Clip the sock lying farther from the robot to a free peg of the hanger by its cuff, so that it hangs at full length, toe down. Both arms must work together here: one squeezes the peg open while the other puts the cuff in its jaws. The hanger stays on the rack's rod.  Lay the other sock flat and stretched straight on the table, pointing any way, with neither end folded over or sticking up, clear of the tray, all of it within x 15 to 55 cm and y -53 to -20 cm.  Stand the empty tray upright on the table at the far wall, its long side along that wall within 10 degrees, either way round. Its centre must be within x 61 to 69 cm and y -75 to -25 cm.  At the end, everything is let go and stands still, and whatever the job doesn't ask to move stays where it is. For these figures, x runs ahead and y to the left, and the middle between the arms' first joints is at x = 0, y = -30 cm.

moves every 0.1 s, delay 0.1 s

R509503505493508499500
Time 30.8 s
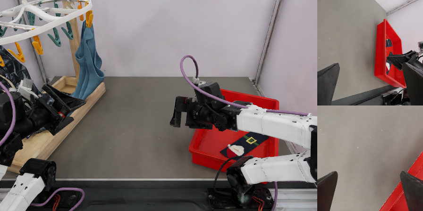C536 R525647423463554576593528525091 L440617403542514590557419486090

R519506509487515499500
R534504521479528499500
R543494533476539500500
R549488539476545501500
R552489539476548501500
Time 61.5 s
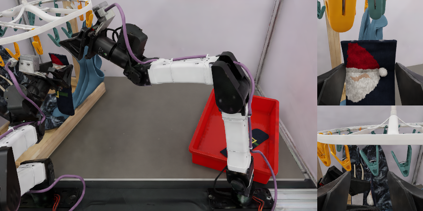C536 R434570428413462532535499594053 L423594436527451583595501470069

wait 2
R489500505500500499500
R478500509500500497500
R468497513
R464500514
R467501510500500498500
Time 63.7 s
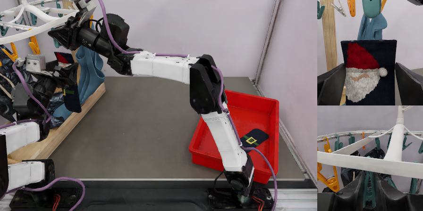C536 R421566434411463525530494595014 L426594439525448582596499470069

R500499506501501500504 L499492498
R501499506 L500495499
R501499505 L501497500
R502499506
R502499505
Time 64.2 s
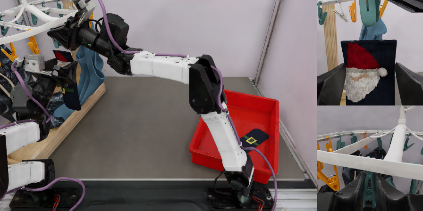C536 R421566434410463524528493596014 L426592439525445580596500471069

R501499505
R501499503
hold
hold
hold
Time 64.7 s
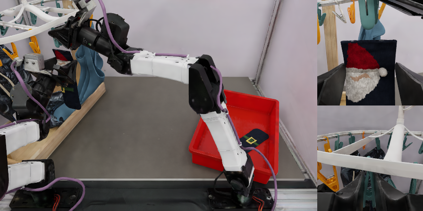C536 R421566435410463525529493595014 L426592438525445580596500471069

hold
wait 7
L500501500498500500490
L499500500497500500490
L499498498
L499494496
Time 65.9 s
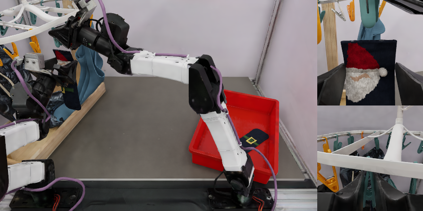C536 R421566436411463525530493595014 L426592439525447581596500471069

L499492496
L499492498
L498491499500500500490
L499489498
L499492498
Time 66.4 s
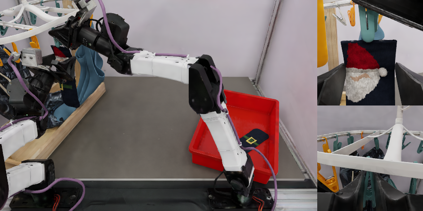C536 R421566436411463525530493595014 L426588438524446581596500471069

L500495498
hold
L500502499
hold
hold
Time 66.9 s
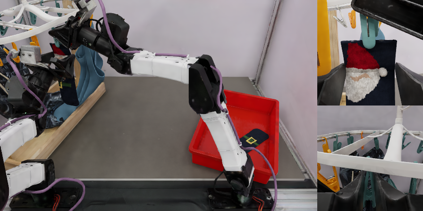C536 R421566436411463526530493595014 L425586437524446581596500471069

hold
hold
hold
hold
hold
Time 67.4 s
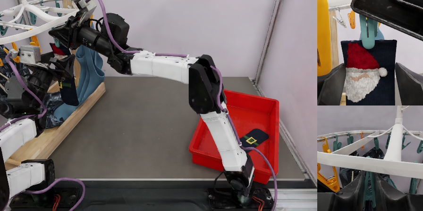C536 R421566436411463526530493595014 L425586437525446581596500471069

hold
R500500499501500500526
R500500499501500500526
R500500499501499500520
hold
hold
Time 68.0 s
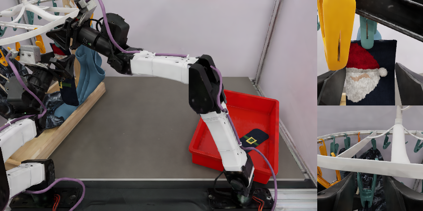C536 R421566436411463526531493595039 L426586437525446581596500470069

hold
hold
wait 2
L499501501501500500514
L499501501501500500511
L500501500501500500509
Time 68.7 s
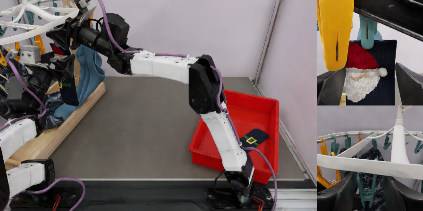C536 R421566436411463525530493595039 L425586437525446580596500471075

hold
L501502500
L501502500
R510498497500500502500 L500515500495501500500
R519496493501500503500 L500529499489501500500
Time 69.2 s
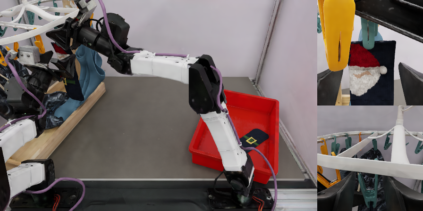C536 R421566436411463525530492595039 L425585436524445580596501471079

R537501489499501501500 L500543496482501500500
R555495484498502502500 L499551494476501499500
R575494488491509500500 L500556489472501499500
R586495494484516498500 L501564488468500498500
R592507500477524495500 L502566485468501498500
